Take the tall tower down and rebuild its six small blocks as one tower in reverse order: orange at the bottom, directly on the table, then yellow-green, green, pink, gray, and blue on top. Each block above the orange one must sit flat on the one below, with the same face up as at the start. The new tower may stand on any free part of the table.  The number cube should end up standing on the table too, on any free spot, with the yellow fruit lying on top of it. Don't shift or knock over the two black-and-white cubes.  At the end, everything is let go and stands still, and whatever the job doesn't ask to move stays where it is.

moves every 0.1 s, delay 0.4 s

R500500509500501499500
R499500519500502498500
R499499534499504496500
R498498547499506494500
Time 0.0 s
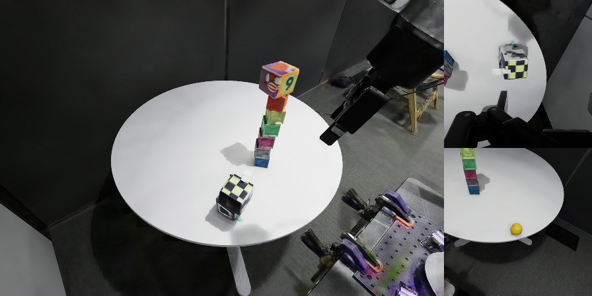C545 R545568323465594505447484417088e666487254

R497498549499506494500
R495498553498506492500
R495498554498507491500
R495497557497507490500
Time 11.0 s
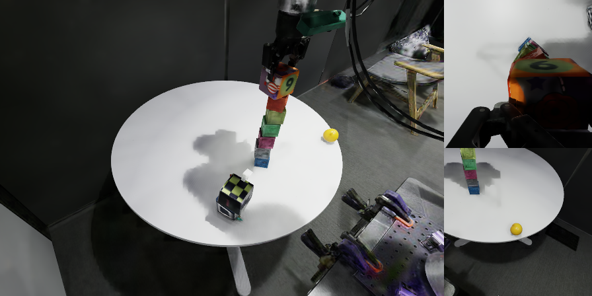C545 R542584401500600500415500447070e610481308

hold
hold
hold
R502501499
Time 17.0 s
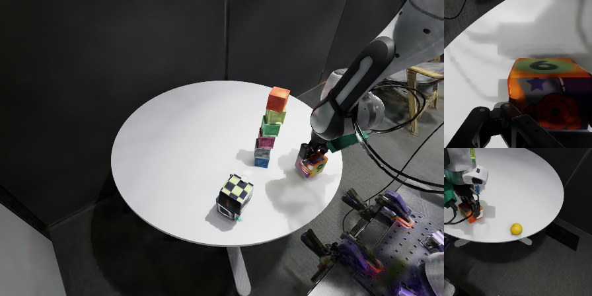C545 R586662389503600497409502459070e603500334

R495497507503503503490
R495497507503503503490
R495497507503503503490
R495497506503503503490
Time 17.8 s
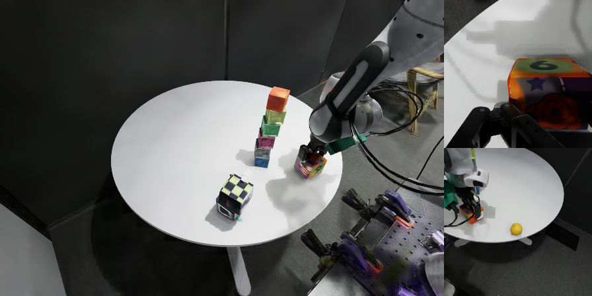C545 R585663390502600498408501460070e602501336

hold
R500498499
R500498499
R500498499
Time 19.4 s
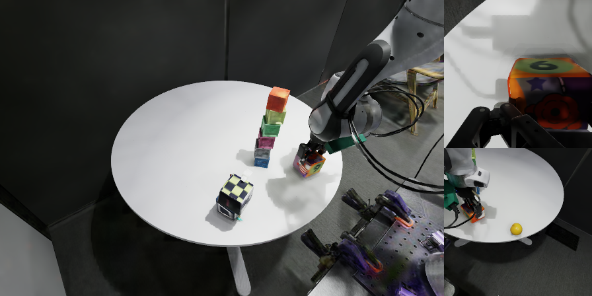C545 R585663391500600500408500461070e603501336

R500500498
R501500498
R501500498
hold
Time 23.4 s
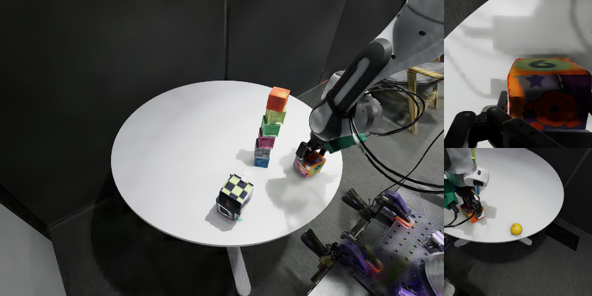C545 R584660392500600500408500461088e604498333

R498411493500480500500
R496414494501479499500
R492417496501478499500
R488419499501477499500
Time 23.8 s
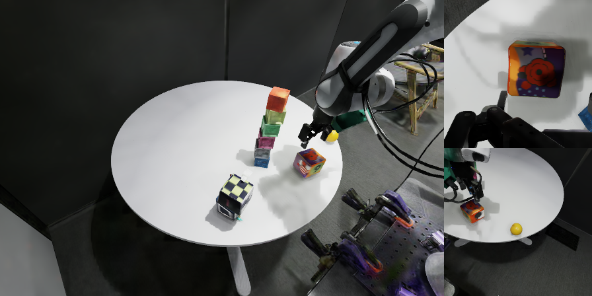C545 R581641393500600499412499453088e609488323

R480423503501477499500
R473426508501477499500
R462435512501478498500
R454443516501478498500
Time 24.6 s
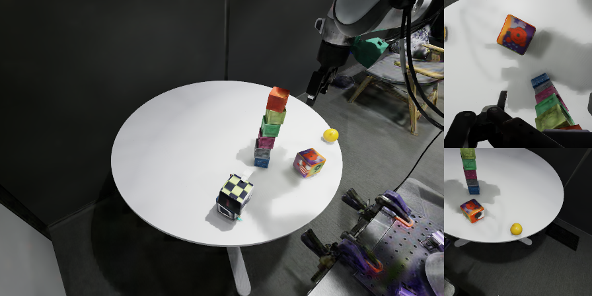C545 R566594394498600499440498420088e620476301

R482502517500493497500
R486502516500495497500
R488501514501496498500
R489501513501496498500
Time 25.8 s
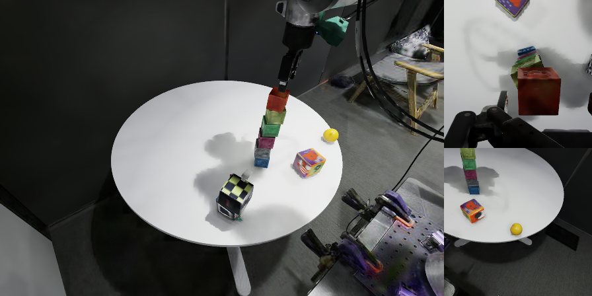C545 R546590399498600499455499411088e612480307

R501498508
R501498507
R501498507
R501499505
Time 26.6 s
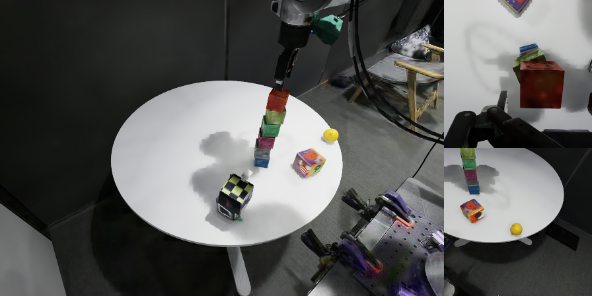C545 R545589400500600500457500410088e610481309

hold
hold
hold
hold
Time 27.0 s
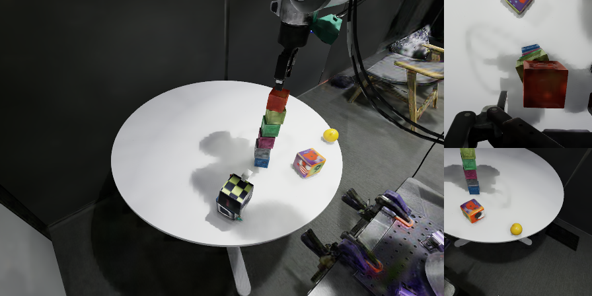C545 R545590401500600500457500410088e610481309

hold
hold
hold
hold
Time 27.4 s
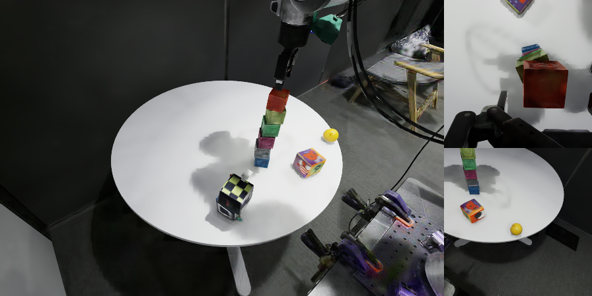C545 R545590401500600500457500410088e610481309

hold
hold
hold
hold
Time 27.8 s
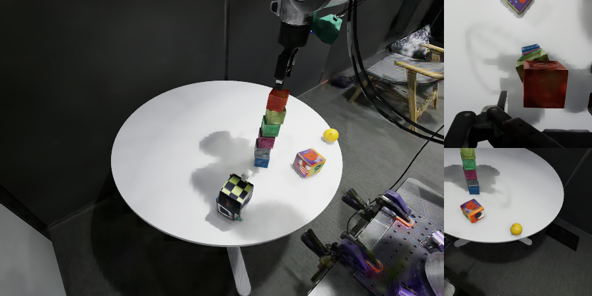C545 R545590401500600500457500410088e610481309

hold
hold
hold
hold
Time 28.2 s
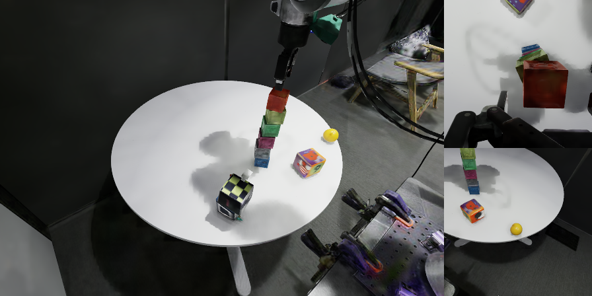C545 R545590401500600500457500410088e610481309

hold
hold
hold
hold
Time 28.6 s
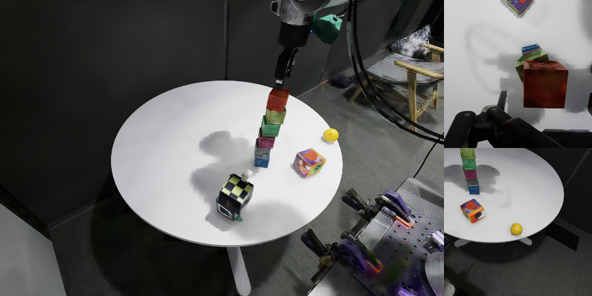C545 R545590401500600500457500410088e610481309

hold
hold
hold
hold
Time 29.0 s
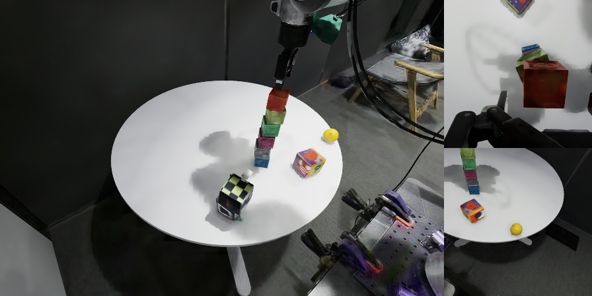C545 R545590401500600500457500410088e610481309

hold
hold
hold
hold
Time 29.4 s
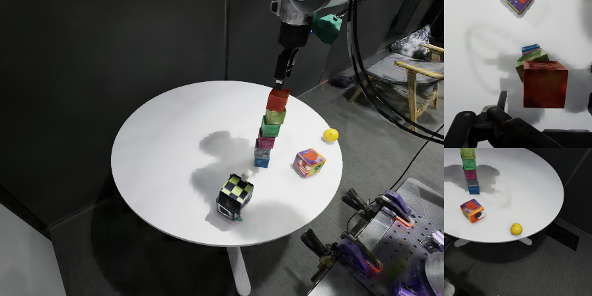C545 R545590401500600500457500410088e610481309

hold
hold
hold
hold
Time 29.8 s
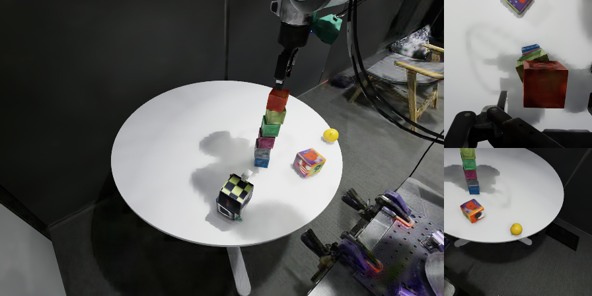C545 R545590401500600500457500410088e610481309

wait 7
R498513500
R496526500
R495536500
R494542502
R493539504
R493533505
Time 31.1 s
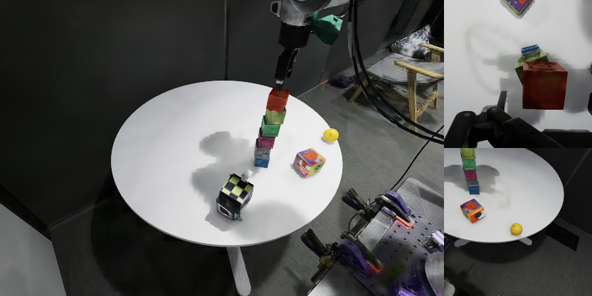C545 R545591400500600500457500410088e610481310

R492521505
R492512505
R493507505
R493505505
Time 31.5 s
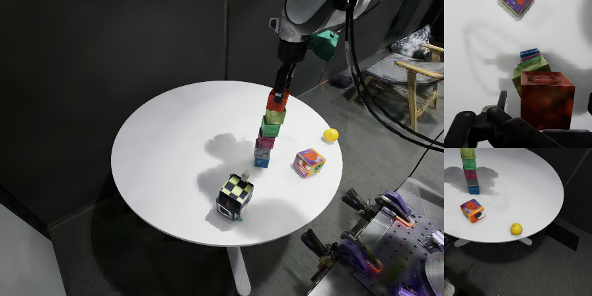C545 R546601400501600500457500410088e608482312

R493505505500500501460
R493505504500500501460
R494504503500500500460
R495502503500500500460
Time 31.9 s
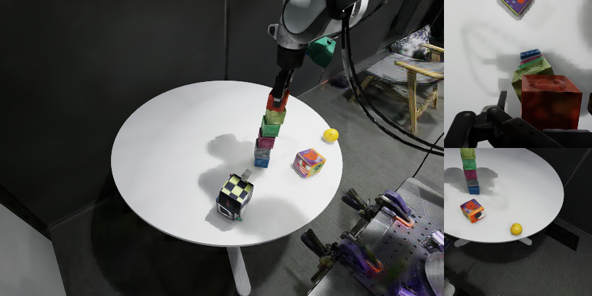C545 R546603400501600500457500410088e607483313

R496500503500501500460
R498499503500501500460
R499500501500501500460
R500500500499501500460
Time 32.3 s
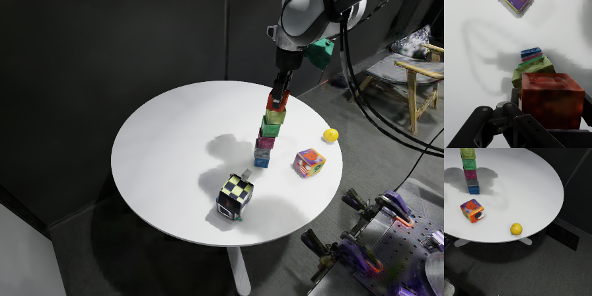C545 R545604400500600500458500409056e607484314

R501499500499501500460
hold
R502500499
R502500499
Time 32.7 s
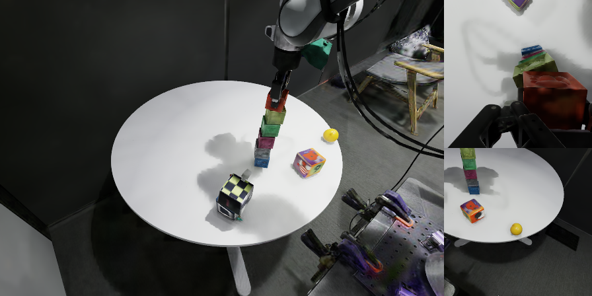C545 R544604401500600500458500409054e606484314

R503500499
R503500499
R502499499
hold
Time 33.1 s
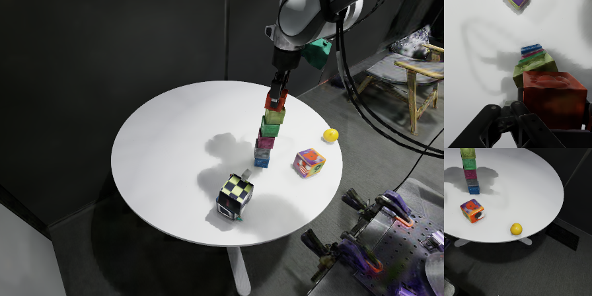C545 R543604401499600500457500410054e606484314

hold
hold
hold
R499490500
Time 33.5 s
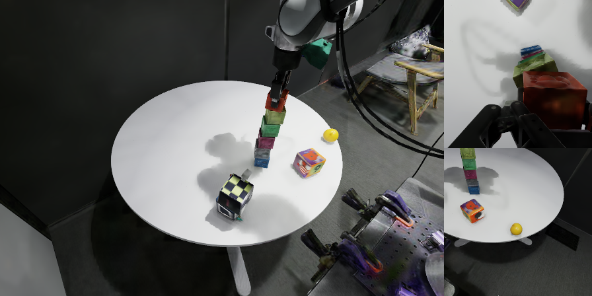C545 R544604401500600500457500410054e606484314

R497482500
R484468496501504500490
R472458492501507500490
R461459487501509500490
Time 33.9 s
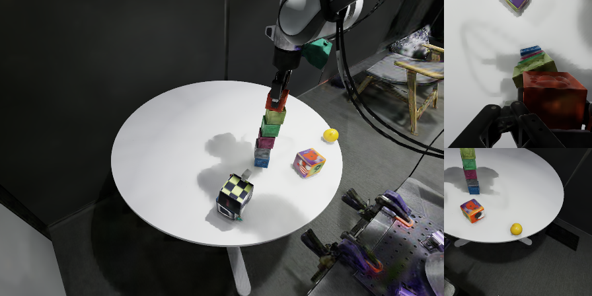C545 R544604401500600499457499410054e606484314

R455465485501509500490
R453474485501509500490
R466485490501507499490
R467500493500508499490
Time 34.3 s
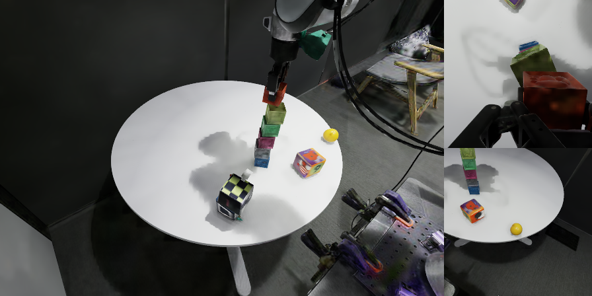C545 R538595400500600499452499413054e605484313

R466513495500509499490
R461523495500510499490
R467520496500508499490
R469527497501508499490
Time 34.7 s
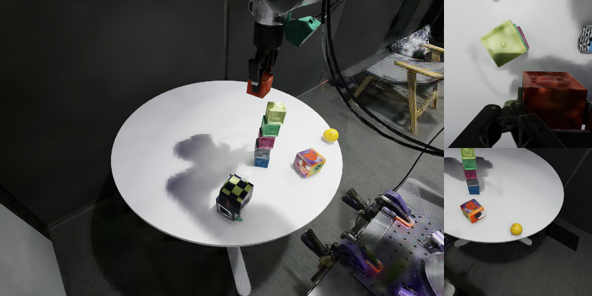C545 R527588396499600500445499416054e603484311

R472532499502510500490
R472538500502511500490
R477532502502509501490
R479536502502509501490
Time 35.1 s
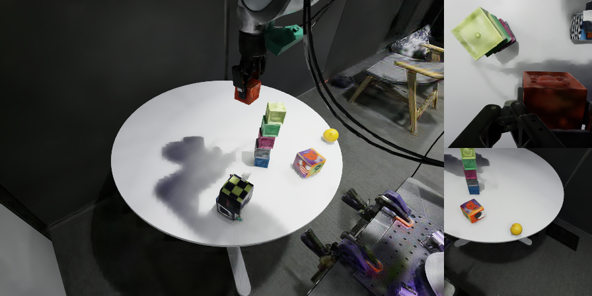C545 R518593393500600498437499422054e598487314

R480539503503510501490
R480543502503512501490
R482536502503509501490
R484538502502509501490
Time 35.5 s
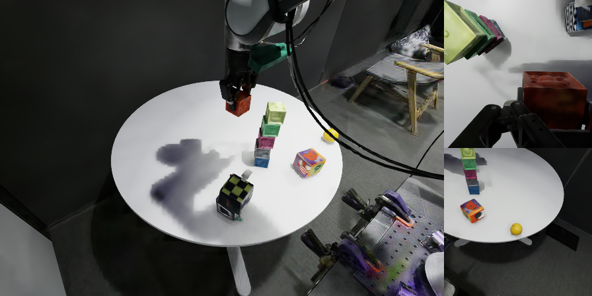C545 R512604391501600498429499430054e592492317

R485540504503510501490
R486544504503512501490
R488536504503509501490
R488539503502509501490
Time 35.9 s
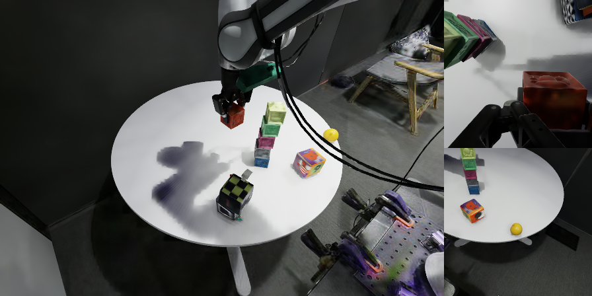C545 R509614391501600498423500437054e588497319

R488540504502510502490
R488545504502511502490
R490537504503509501490
R490539504503509501490
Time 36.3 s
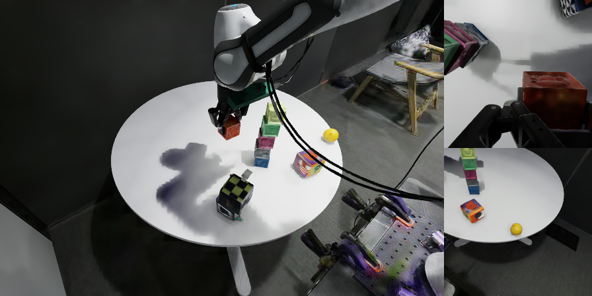C545 R506627390502600498416500446054e583503322

R490541504503509501490
R490545504503510501490
R491537504503508501490
R492539505503507501490
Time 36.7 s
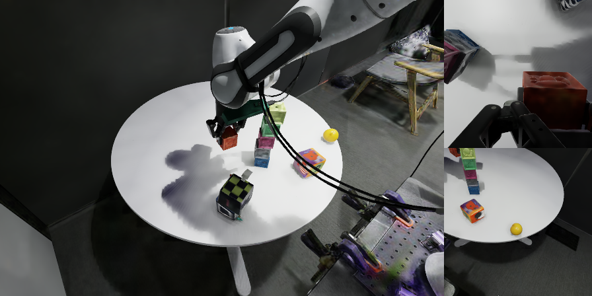C545 R505639390502600498411500455054e579509324

R492538505503507502490
R492536505503506502490
R493534505503506501490
R493525505503504501490
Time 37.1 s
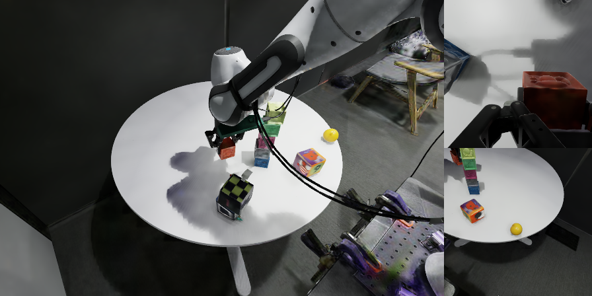C545 R504651389502600498407501463054e575516326

R493520505503503501490
R493516505503502501490
R494514505503502501490
R494513505503502502490
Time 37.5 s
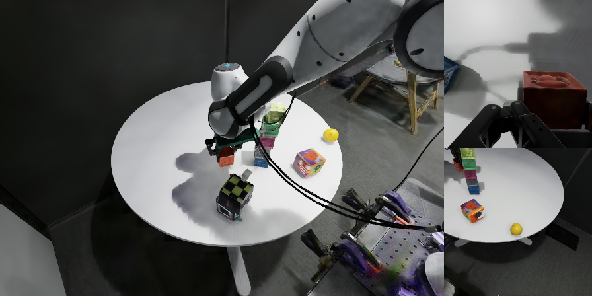C545 R504661389502600498405501469054e572522328

R495513504503502502490
R495512504503501501490
R495512504
R495510504503501501490
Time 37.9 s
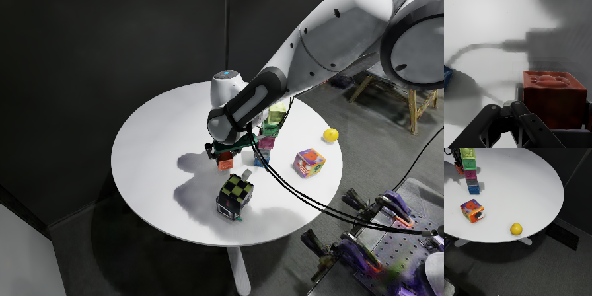C545 R503665390502600498404501471054e571525328

R495507504503501501490
R495505504503501501490
R496503504
R496501504
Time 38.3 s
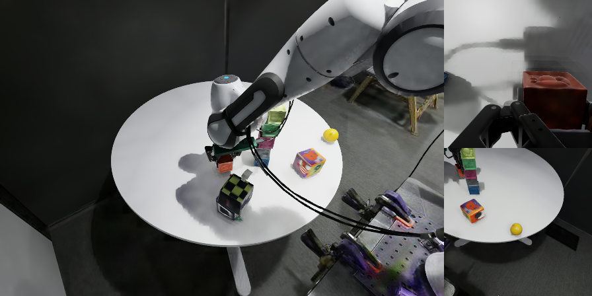C545 R503668390501600498404501473054e570528329

R496501503
R496501503
R497501502
R498502501
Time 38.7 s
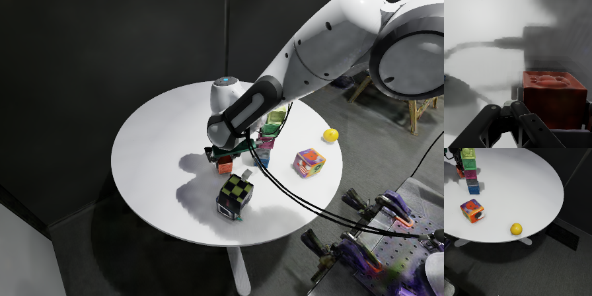C545 R503669390502600498403501474054e569529329

hold
hold
hold
hold
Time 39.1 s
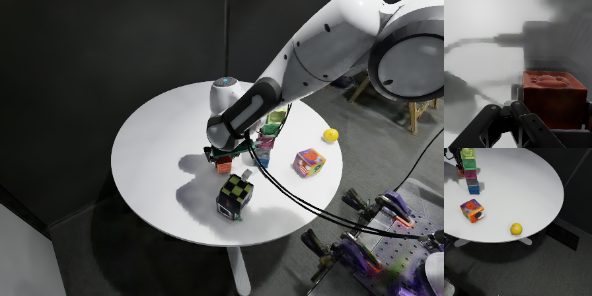C545 R502669391501600500403501474054e569529328

hold
hold
hold
hold
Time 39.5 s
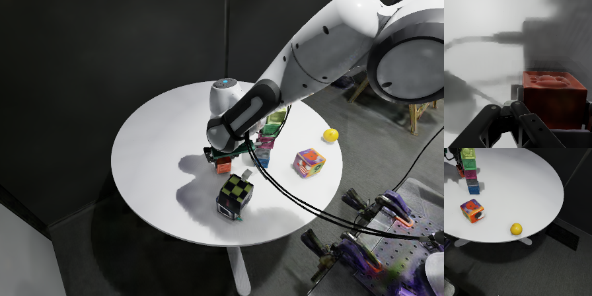C545 R502670391501600500403501474054e569530328

hold
hold
hold
hold
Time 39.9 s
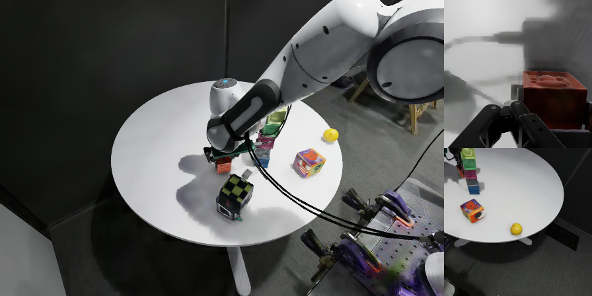C545 R502670391501600500403501474054e569530328

hold
hold
hold
hold
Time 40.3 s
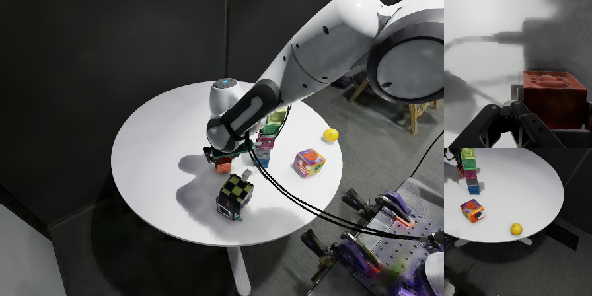C545 R502670391501600500403501474054e569530328

hold
hold
hold
hold
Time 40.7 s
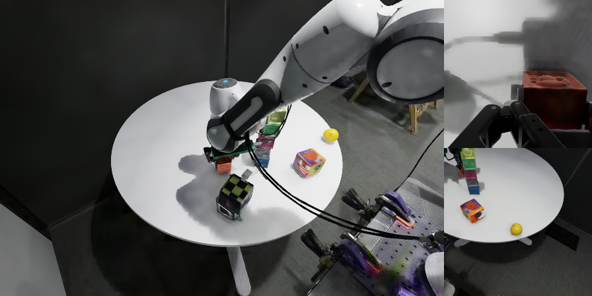C545 R502670391501600500403501474054e569530328

hold
hold
hold
hold
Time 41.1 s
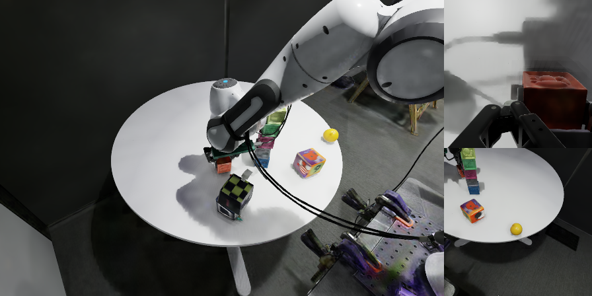C545 R502670391501600500403501474054e569530328

hold
hold
hold
hold
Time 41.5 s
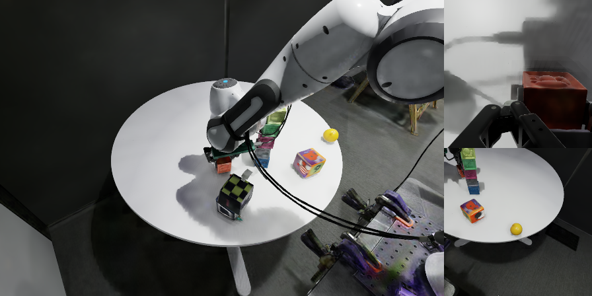C545 R502670391501600500403501474054e569530328

hold
hold
hold
hold
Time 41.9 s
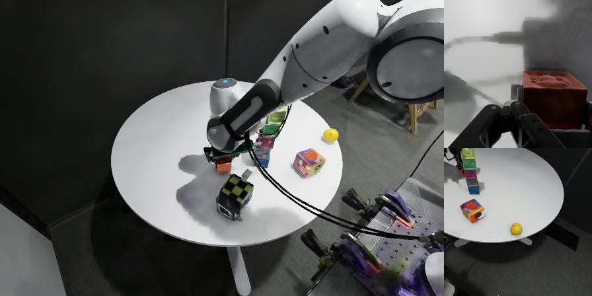C545 R502670391501600500403501474054e569530328

hold
hold
hold
hold
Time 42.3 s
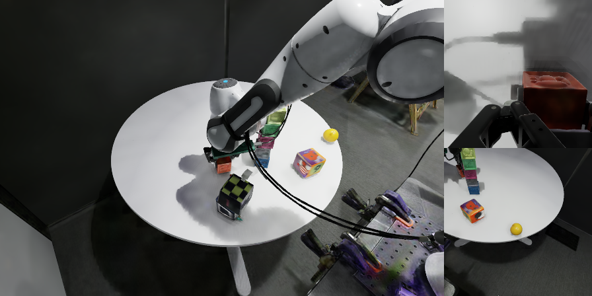C545 R502670391500600500403501474054e569530328

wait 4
R501503500
R501507499
R501507499
R501507499
R501507500500499500535
R501506500500499500535
R501506500500499500535
R500505501500499500527
R499503501500499501518
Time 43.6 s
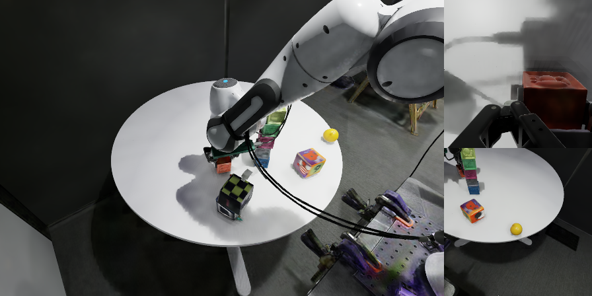C545 R502670391500600500403500474054e569530328

R498502502500500501508
R498500502
R498500502
R497500502
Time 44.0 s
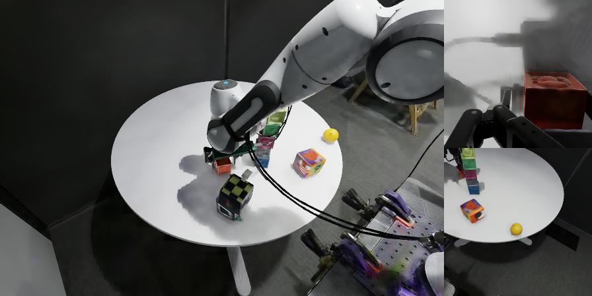C545 R503671390501600500404501474089e569530329

R498500501
R498500501
hold
hold
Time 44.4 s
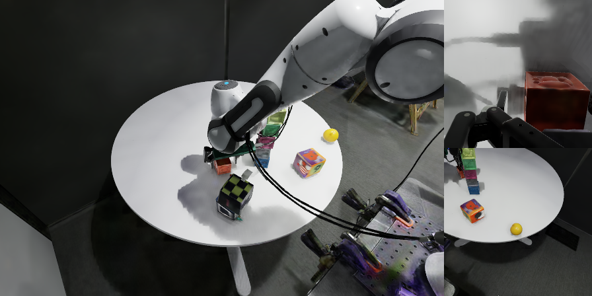C545 R503671391500600500404500474089e569530329

R500491500
R500481500
R501461500
R502443498
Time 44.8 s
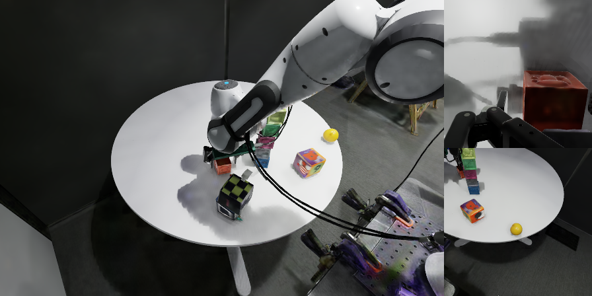C545 R502671391500600500403500474089e569530329

R506424496499503498500
R512413493498504497500
R516432490498504497500
R520431488499506496500
